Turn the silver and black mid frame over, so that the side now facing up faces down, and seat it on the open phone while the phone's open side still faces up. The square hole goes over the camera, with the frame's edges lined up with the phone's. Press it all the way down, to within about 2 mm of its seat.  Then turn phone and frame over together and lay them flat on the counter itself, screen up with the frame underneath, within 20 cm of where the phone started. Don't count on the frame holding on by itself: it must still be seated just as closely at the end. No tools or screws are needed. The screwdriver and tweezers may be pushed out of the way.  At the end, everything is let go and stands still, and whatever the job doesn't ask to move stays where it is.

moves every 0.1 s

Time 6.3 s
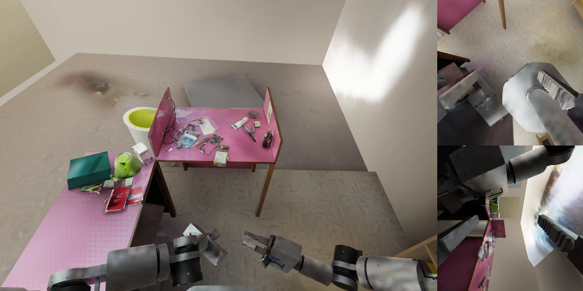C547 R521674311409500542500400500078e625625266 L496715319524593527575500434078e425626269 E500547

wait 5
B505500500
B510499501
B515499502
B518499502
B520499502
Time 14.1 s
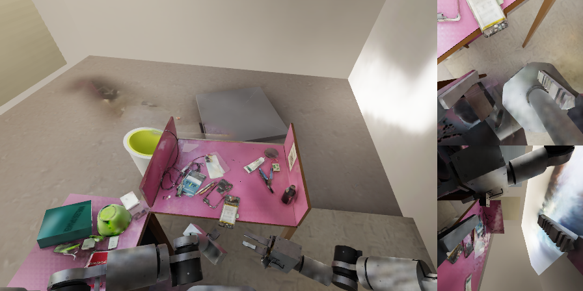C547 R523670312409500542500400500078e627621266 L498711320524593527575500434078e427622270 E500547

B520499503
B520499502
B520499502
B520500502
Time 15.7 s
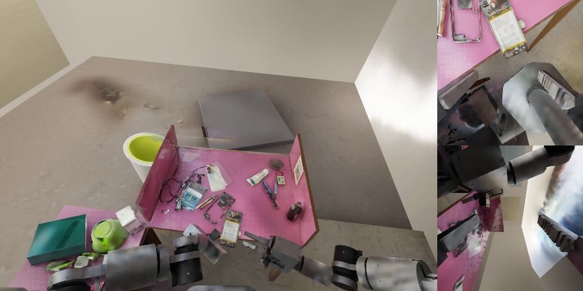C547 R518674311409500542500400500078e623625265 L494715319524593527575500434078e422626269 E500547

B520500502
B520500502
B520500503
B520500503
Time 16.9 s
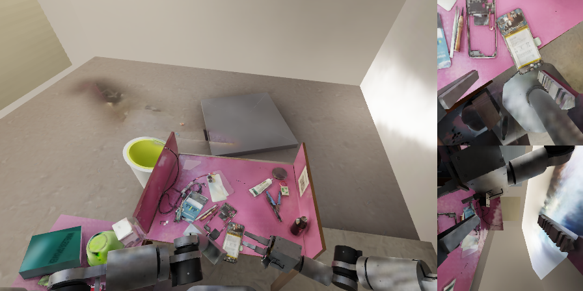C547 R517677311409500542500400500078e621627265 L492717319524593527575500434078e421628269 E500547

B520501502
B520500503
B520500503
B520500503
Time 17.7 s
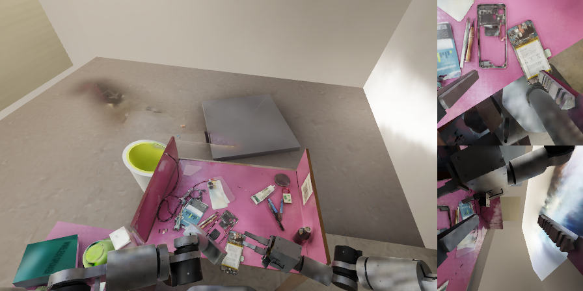C547 R518675309409500542500400500078e623626263 L494716317524593527575500434078e422627267 E500547

B520500503
B520500503
B520500503
B520500503
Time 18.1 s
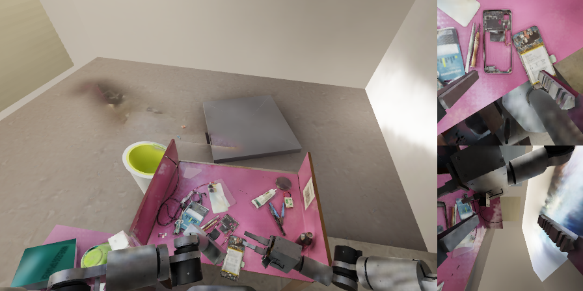C547 R522677311409500541500400500078e627627265 L498717319523593528576500435078e427628268 E500547

B520500503
B520500502
B520500502
B520500502
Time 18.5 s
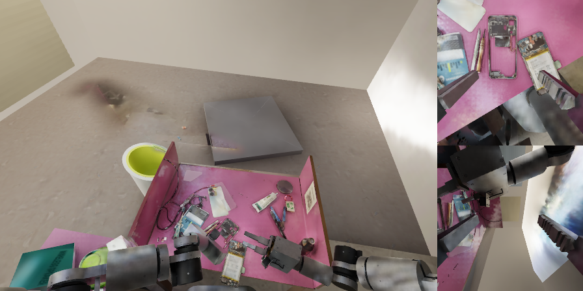C547 R518674311409500542500400500078e623625265 L494715319524593527575500434078e422626269 E500547

B520500503
B520500503
B520500503
B520500503
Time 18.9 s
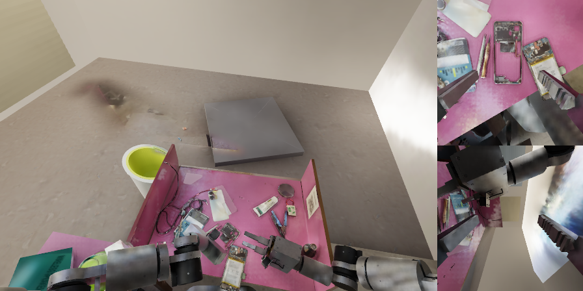C547 R524674310409500541500400500078e629625265 L499715318524593527575500434078e428626268 E500547

B520500503
B520500502
B520500502
B520500503
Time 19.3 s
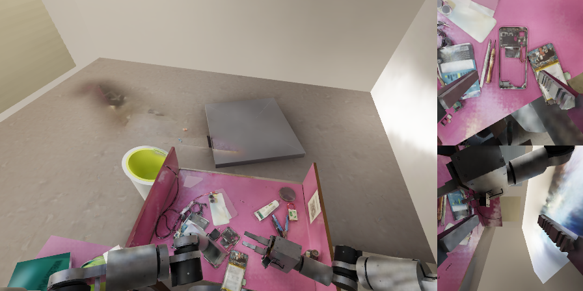C547 R517675312409500542500400500078e621626265 L492715320524593527575500434078e421626270 E500547

B520500503
B520500503
B520500503
B516501502
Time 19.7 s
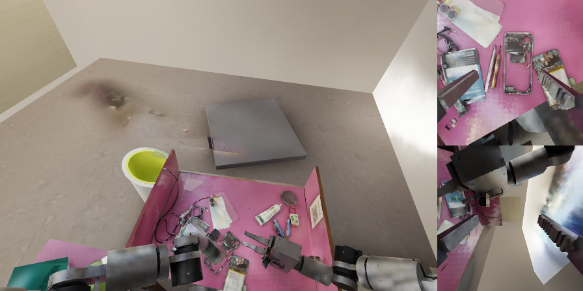C547 R519675311409500541500400500078e624625266 L495715319523593528576500435078e424626268 E500547

B511501501
B506501500
hold
hold
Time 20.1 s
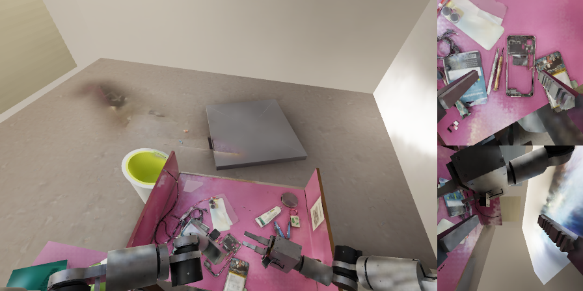C546 R517673312409500542500400500078e621624265 L492713320524593527575500434078e421624270 E500547

hold
L499506500500500500460
L498512500499500501460
L499513500498500502460
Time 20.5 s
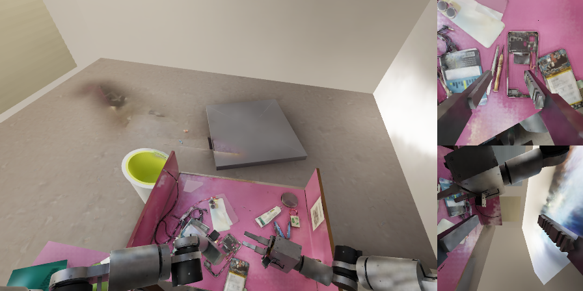C546 R517673312409500542500400500078e622624265 L492717320523594526575501433033e422624271 E500547

L500512501498501501468e508489513
L500512501498501501485
L499511501498500502495
R501503500 L499513501
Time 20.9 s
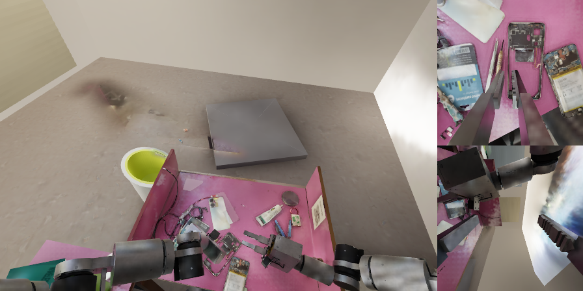C547 R513674313409500542501400500078e622627267 L488723323521595523574500433010e421626277 E500547

L500509500
R501497500 L499508500499500501500
R500493500 L499509500
R501497501 L499510500498501501500
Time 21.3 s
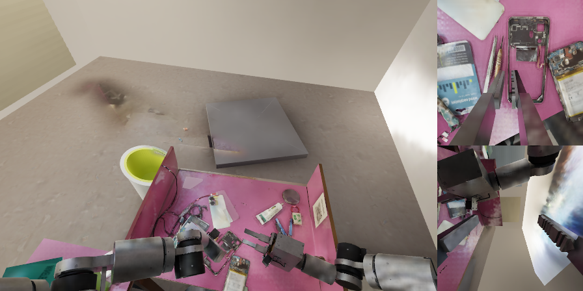C547 R516668311409500542501400500078e627625265 L491720321520596522574500433009e424624276 E500547

R500495500 L500507500
R501497500 L500509501
R500493499e514507500 L500507500499500501500
R500496500 L499508500
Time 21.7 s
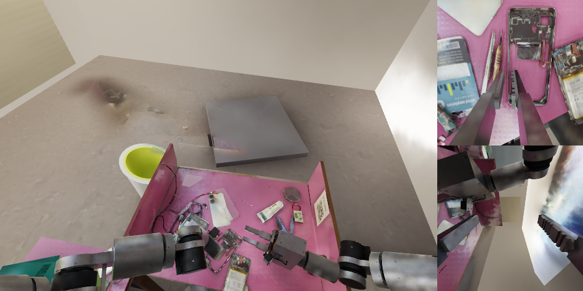C547 R519662309409500541500400500078e634622264 L493717319519596520574500433009e427622274 E500547

R500497500 L499506501
R500494499 L500504500499500501500
R500494499e511507499 L500505500e500511502
L500506500
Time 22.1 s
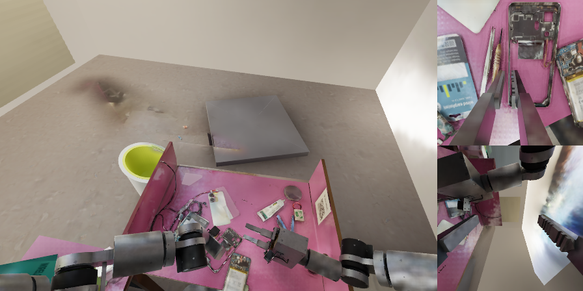C547 R516657311410499543501400500078e631619264 L490714321518596519573500432009e423620278 E500547

R499495500 L500503500
R499495500 L500504500
R500497499 L500503500
L500504500499500501500
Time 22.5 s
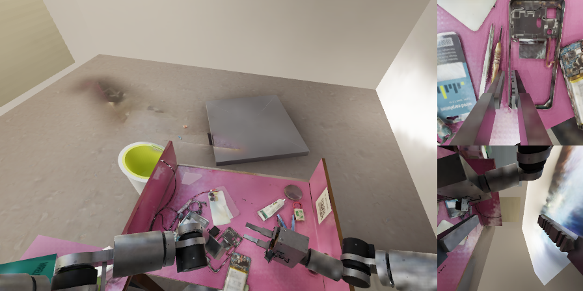C547 R516657311409500541501400500078e634621266 L490715320517597519575500433009e424622276 E500547

R500498500 L500503500
Re504504500 L500505500e500505501
R500496500e503500500 L500503500e500501501
R500496500 L500503500
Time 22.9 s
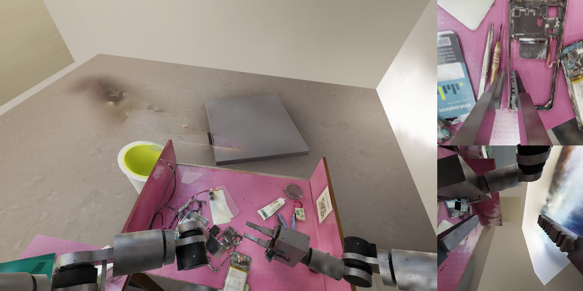C547 R516655311409500541500400500078e635620266 L490714320517597519575500433009e424621276 E500547

R500498500 L500503500
L500503500
L500503500499500501500
Re505506500 L500503500e500507502
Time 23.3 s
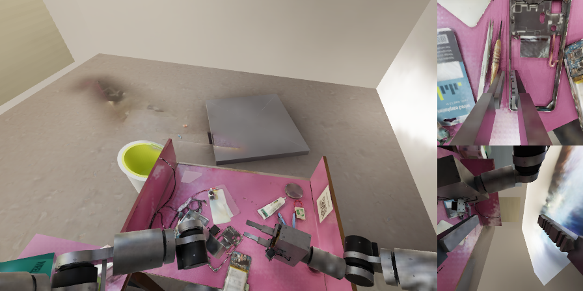C546 R519655311409500541501400500078e639621265 L493715320517597518574500433009e427622277 E500547

R500503500 L500504500
R499498500
R500497500
R500497500
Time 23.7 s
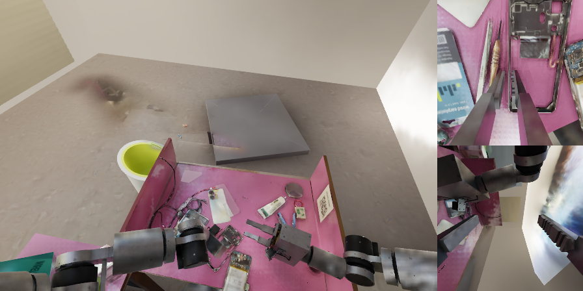C546 R519654311409500541500400500078e639620265 L493714321517597518574500433009e427622278 E500547

hold
hold
hold
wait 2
L500502499500501501500
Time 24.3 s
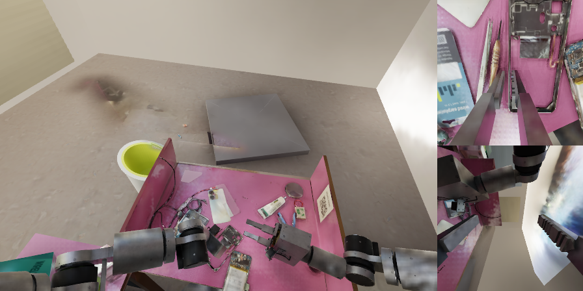C546 R519653311409500541501400500078e639621265 L493714320516597518574500433009e427622278 E500547

L500502498
R500502500 L500504499
L500502500
hold
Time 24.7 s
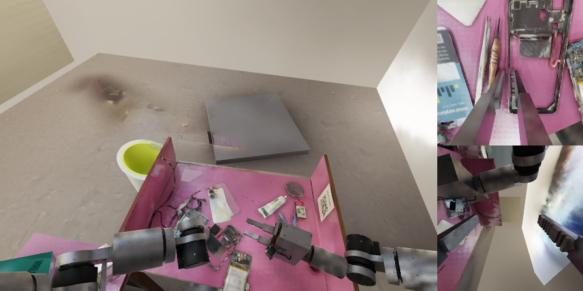C547 R522652314409500542500400500078e642620268 L496713323516597518574500432009e430622281 E500547

L500502500
L500502500
L500502500
Re504506499 L500502500e500507500
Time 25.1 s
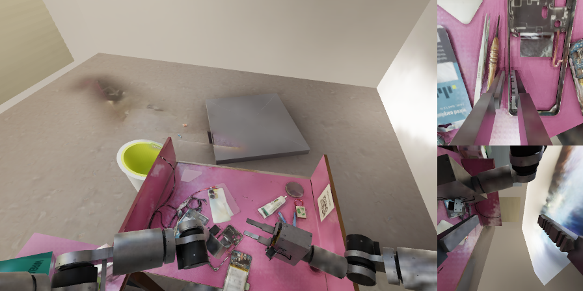C547 R522651314409500542501400500078e643620268 L496714323517597518573500432009e430622281 E500547

Re504506499 L500502500e500507500
R501503500 L500503500
L500501500
hold
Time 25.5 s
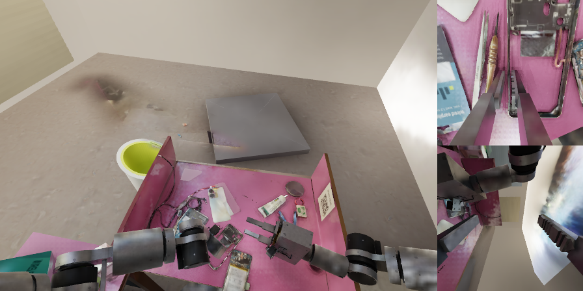C547 R520649311409500542500400500078e641619265 L494712320516597518574500432009e427621277 E500547

L500501500
hold
L500501500
Re503505500 Le500507500
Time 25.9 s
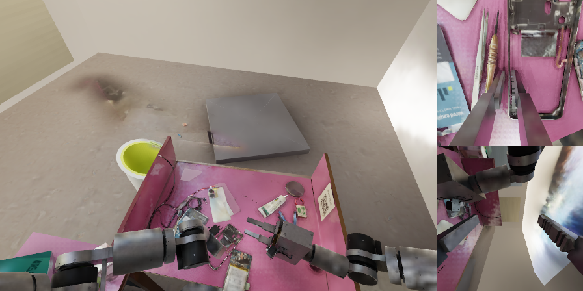C547 R520649311409500542500400500078e641619265 L494713320516597518574500432009e427621277 E500547

Re503505500 L500501500e500507500
L500503499
hold
hold
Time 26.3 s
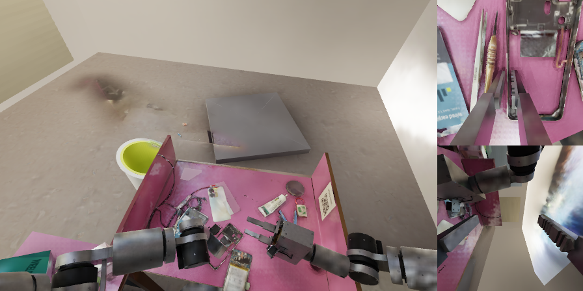C547 R520648311409500542500400500078e642618265 L494712320516597518573500432009e428621277 E500547

hold
hold
L500498499
L499497499
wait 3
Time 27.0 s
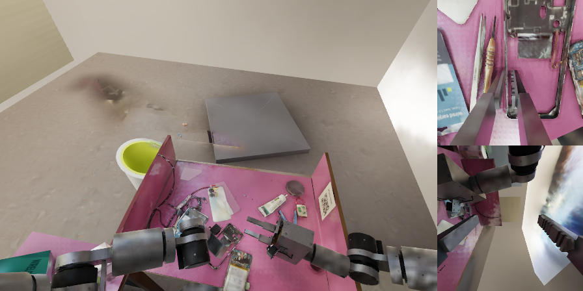C547 R520648311409500542500400500078e642618265 L495711320517597518573500432009e427621277 E500547

hold
L500500500500500500491
L500500500500500500491
hold
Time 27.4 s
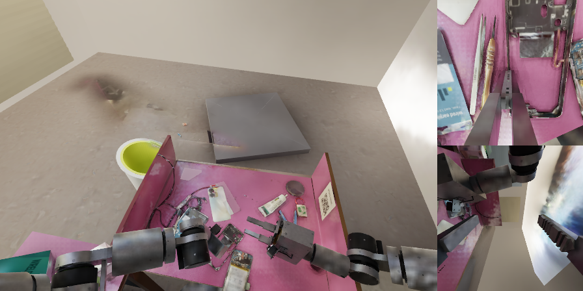C547 R520648311409500542500400500078e642618265 L495711320517597518573500432001e427621277 E500547

hold
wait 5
L500500500500500500514
L500500500500500500510
L500495500
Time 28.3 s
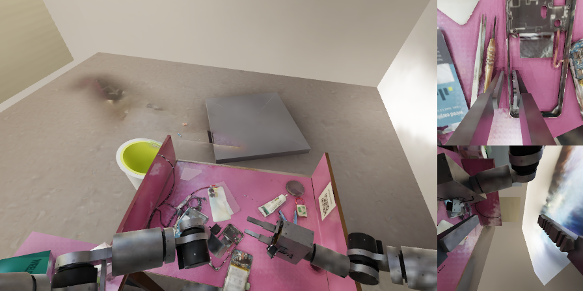C547 R520648311409500542500400500078e642618265 L495710320517597518573500432011e427621277 E500547

L500490500
L500494500e502505491
Le503505491
hold
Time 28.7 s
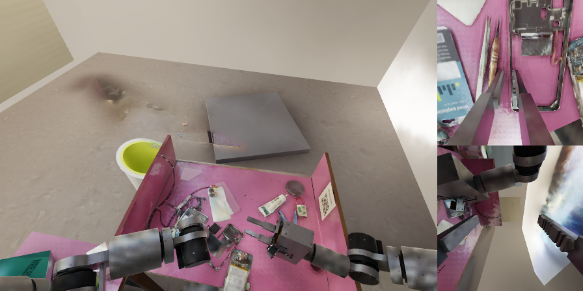C547 R520648311409500542500400500078e642618265 L494708320516597518573500432011e427623275 E500547

hold
hold
hold
hold
L501500500500499500500
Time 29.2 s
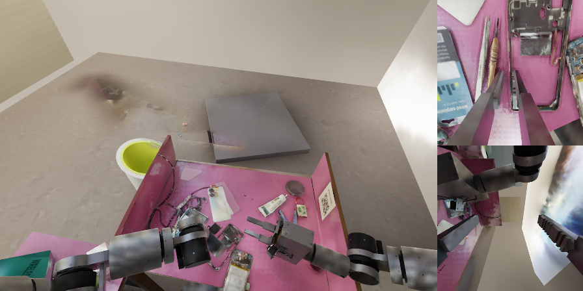C547 R520648311409500542500400500078e642618265 L494708319516597518573500432011e427623275 E500547

L502500499500497500500
L502501499
L501502499
L500502500
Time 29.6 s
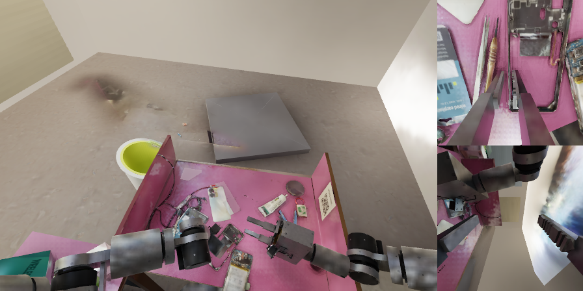C547 R520648311409500542500400500078e642618265 L494709319516597518575500434011e427622276 E500547

L500503500
L500503500
L500503500
L500503500
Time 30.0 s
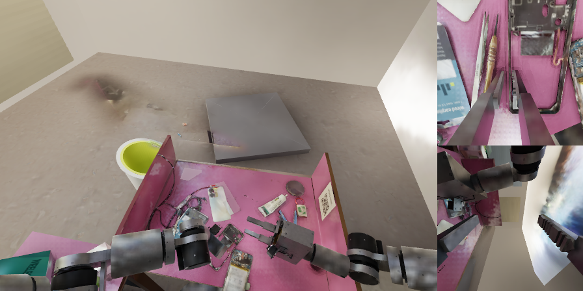C547 R520648311409500542500400500078e642618265 L494710319516597518575500434011e427622276 E500547

L500502500
L501502500
L501502500
L500502500
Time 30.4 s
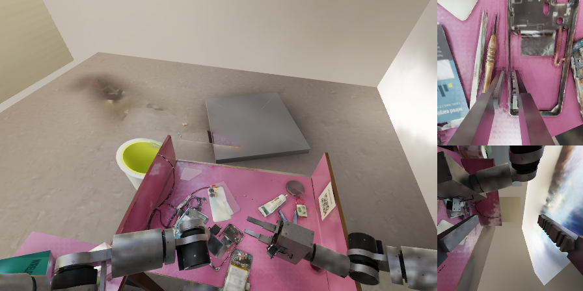C547 R520648311409500542500400500078e642618265 L494710319516597518575500434011e427622276 E500547

hold
L500502500
L500502500
L500502500
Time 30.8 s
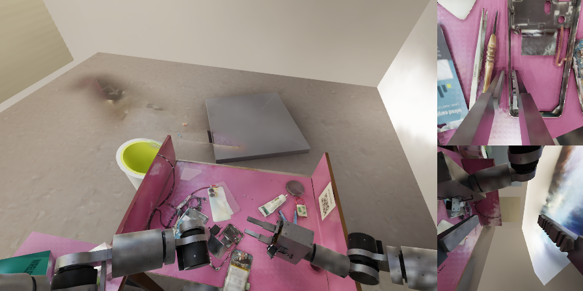C547 R520648311409500542500400500078e642618265 L494711319516597518575500434011e427622276 E500547

L500502500
L501502500
L501502500
L500502500
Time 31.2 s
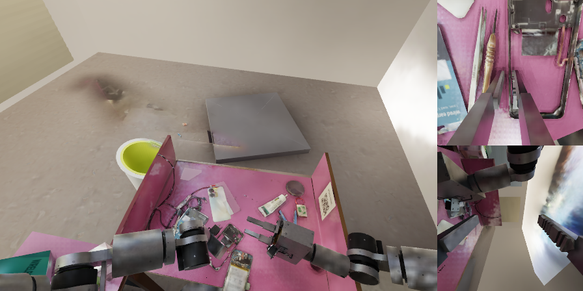C547 R520648311409500542500400500078e642618265 L494712319516597518575500434011e427622276 E500547

hold
hold
L500500500
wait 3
L500500500500500500489
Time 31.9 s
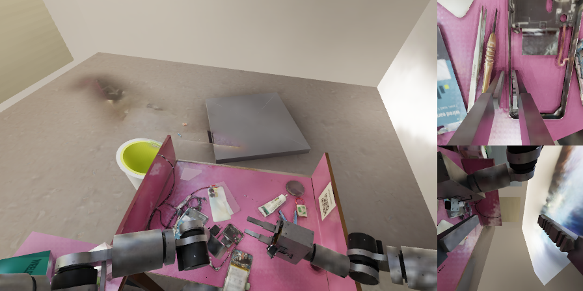C547 R520648311409500542500400500078e642618265 L494712319516597518575500434007e427621276 E500547

L500500500500500500489
hold
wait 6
L500494500
L500487500
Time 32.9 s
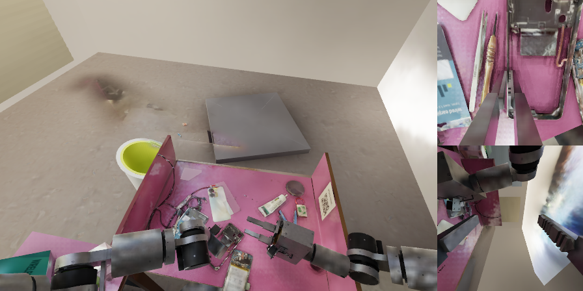C547 R520648311409500542500400500078e642618265 L495709319516597518575500434004e426622276 E500547

L500483498496499493497
L502479497491498486497e480515490
L500479498490497485497e481514489
L500480496489496485497
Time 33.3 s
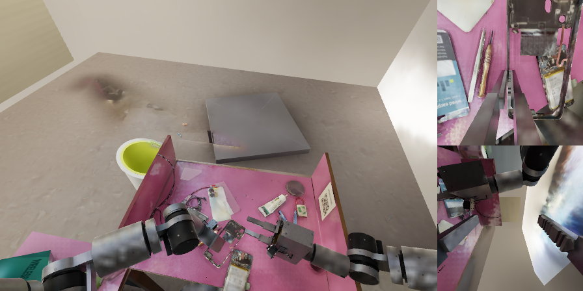C547 R520648311409500542500400500078e642618265 L496700318535594507575477438003e419626274 E500547

L503477496490497484497
L500480496490497485497
L502479495489498485497
L502478496489497485497
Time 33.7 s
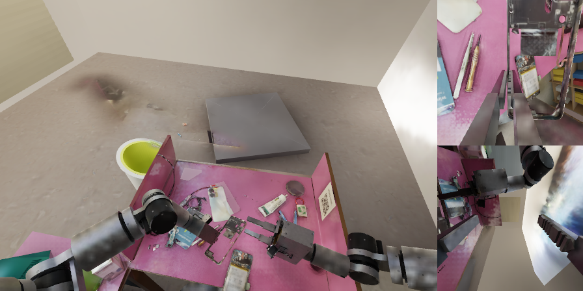C547 R520648311409500542500400500078e642618265 L497690316556583494568450447003e411628274 E500547

L503477496490497485497
L504477495490497485497e478499506
L504477496490497485497e478499507
L504477496490497485497
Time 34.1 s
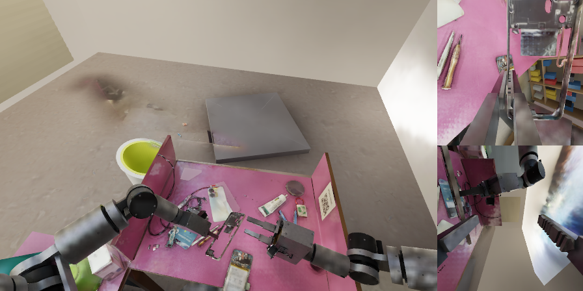C547 R520648311409500542500400500078e642618265 L499680314573567485557429459003e403628275 E500547

L506476495489497484497
L507475494490497484497
L507475494490497485497
L509475492489498484497e494501498
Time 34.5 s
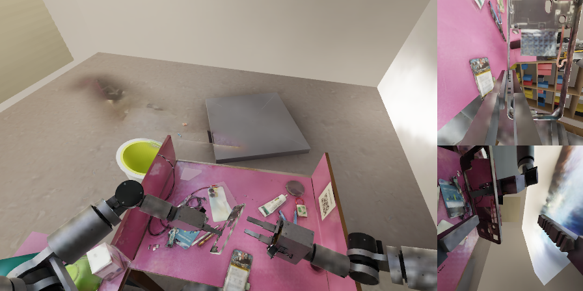C547 R520648311409500542500400500078e642618265 L502669312586547481541413471003e401629273 E500547

L511474492490497484497e495502498
L511474492490497485497
L511474492490497485497
L512474492489497485497
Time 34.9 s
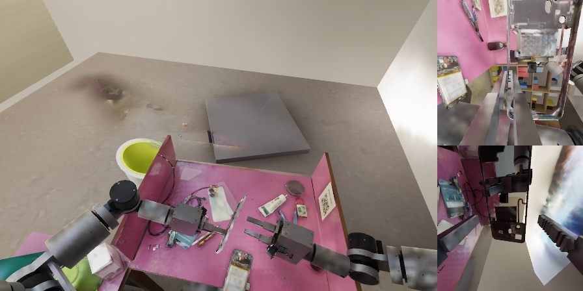C547 R520648311409500542500400500078e642618265 L506657308596520480518402489003e401630270 E500547

L514473491489498484497
L515472491490497484497
L509484494494498491497e502502496
L502498498e495500503
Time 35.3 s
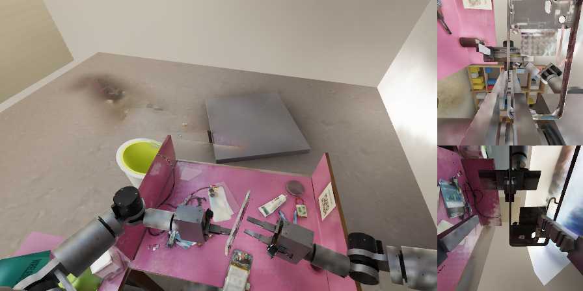C547 R520648311409500542500400500078e642618265 L512647305598499481500400501003e405631267 E500547

hold
hold
hold
hold
R498500501500500499460
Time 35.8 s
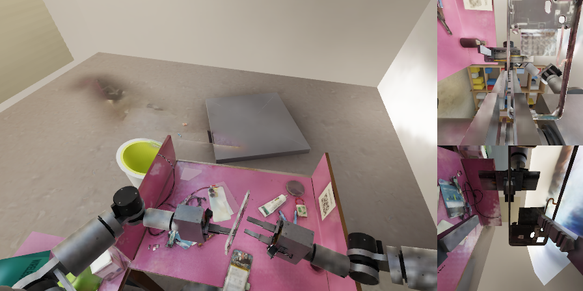C547 R520648311409500542500400500067e642618265 L512647305598499481500400501003e405631267 E500547

R496500502499500499460
R496500502499500500460
R496500501500500500468
R496500501500500500485
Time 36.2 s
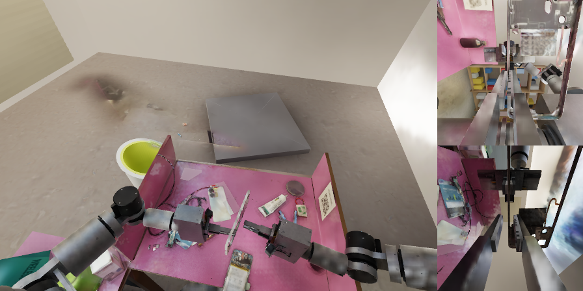C547 R518647311409501542499400501013e641618265 L512647305598499481500400501003e405631267 E500547

R497501501
R498501501
R498500501
R498500501
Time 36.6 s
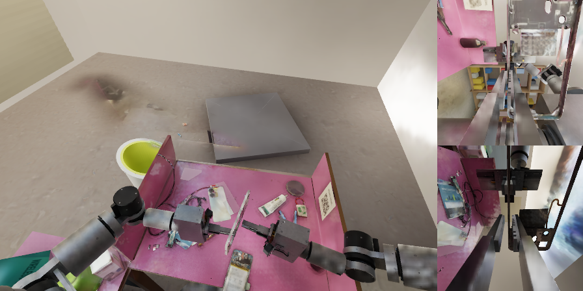C547 R517647312409501542499400501010e640619266 L512647305598499481500400501004e405631267 E500547

R498500501
R498500500
R498501501
R498501501
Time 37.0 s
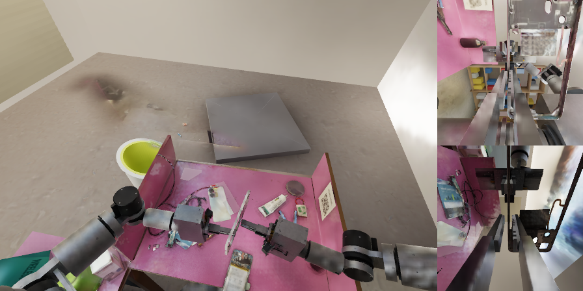C547 R517647312409501542499400501010e640619266 L512647305598499481500400501004e405631267 E500547

R498500501
R498500501
R498501501
R498501501
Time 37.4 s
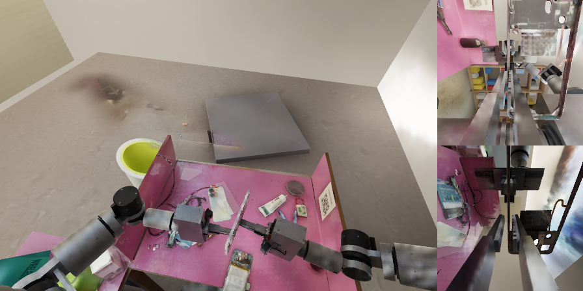C547 R516647313409501542499400501010e639619266 L512647305598499481500400501004e405631267 E500547

R498500500
R499500500
hold
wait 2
R499502500
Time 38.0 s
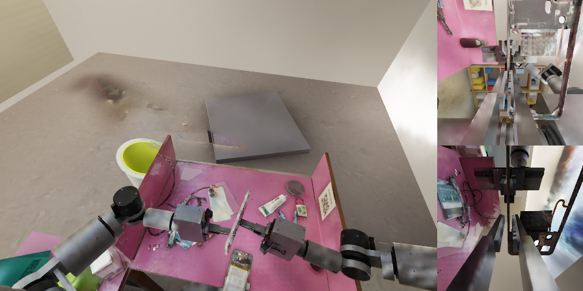C547 R515648313409501542499400501010e638619267 L512647305598499481500400501004e405631267 E500547

R499503500502499500500
R499502499503498500500
R500501499
hold
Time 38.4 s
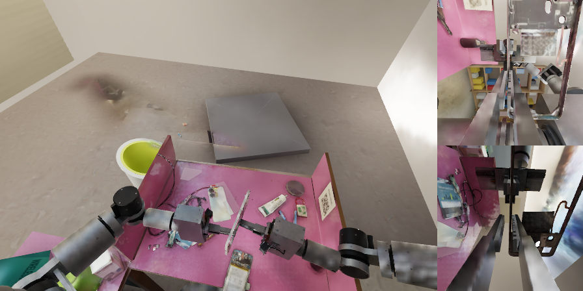C547 R515648313409500540499400498010e638619268 L512647305598499481500400501003e405631267 E500547

hold
hold
hold
R500501500500499501490
R500501500500499501490
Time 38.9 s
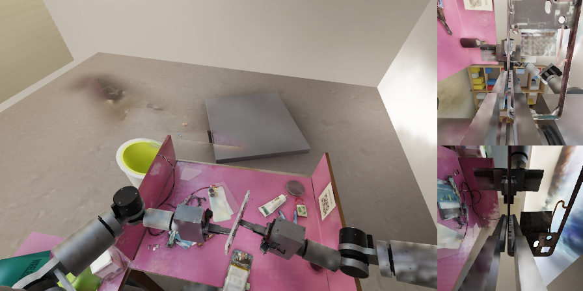C547 R515648313408499540501400498003e638619268 L512647305598500481500400501003e405631267 E500547

hold
hold
hold
hold
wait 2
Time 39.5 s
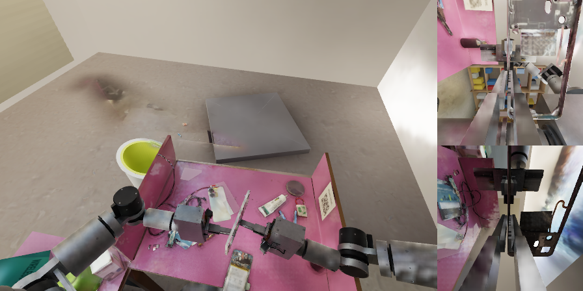C547 R515648313408499540501400498003e638619268 L512648305598500481500400501003e405631267 E500547

hold
L499500501500500500540
L499500501500500500540
L493494506500500501540
L486489511500500501535e483496511
